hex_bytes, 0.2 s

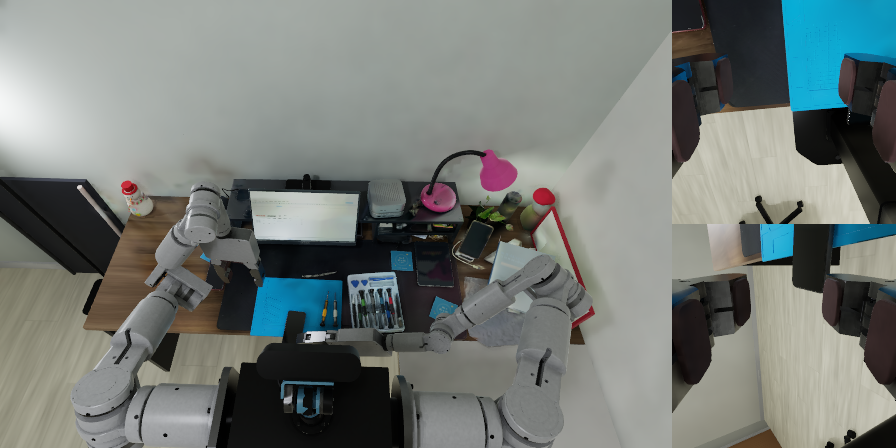R -90 1261 381, -86 48 13, 48 88 -8, 68. L -294 1127 551, 0 100 0, 99 0 -16, 98. Camera 1334, 1 82 57, 100 -1 0

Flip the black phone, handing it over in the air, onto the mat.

7F786A7D791682580D52B800800800800800800122
